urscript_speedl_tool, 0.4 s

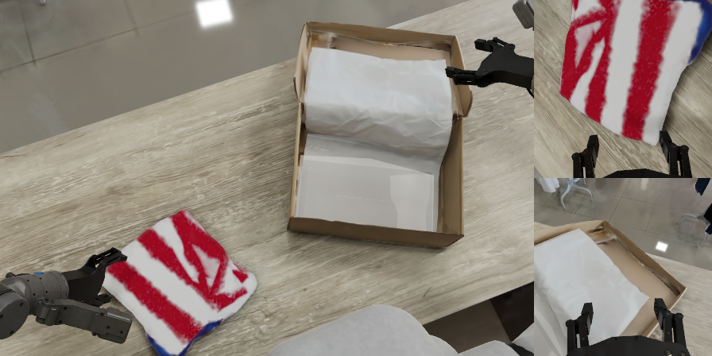R 346 812 489, -56 59 58, 73 2 69, 72. L -270 942 129, 36 90 25, -38 39 -84, 72. Camera 1032, 0 95 32, 100 0 0

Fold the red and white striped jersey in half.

speedl(in_tool([0.000, 0.000, 0.000, 0.00, 0.00, 0.00]), a=5) # right
rq_move(0) # right
speedl(in_tool([0.046, 0.078, 0.028, 0.02, 0.04, 0.31]), a=5) # left
rq_move(77) # left
